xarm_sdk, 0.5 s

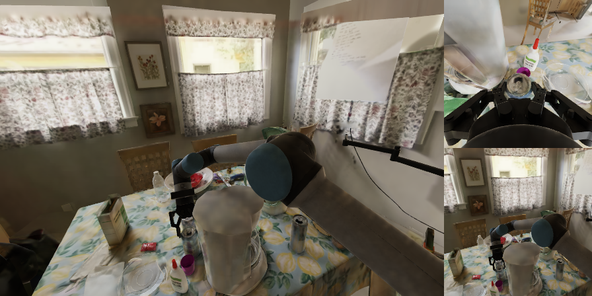R 701 198 112, -55 39 -74, 57 82 0, 62. Camera 236 471 663, 63 -69 -36, -75 -66 -7
arm.set_servo_cartesian([701.0, 197.7, 112.0, -180.0, -42.4, 144.9])
arm.set_gripper_position(624)

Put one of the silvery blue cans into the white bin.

arm.set_servo_cartesian([700.9, 196.8, 197.5, -180.0, -42.4, 144.8])
arm.set_gripper_position(620)
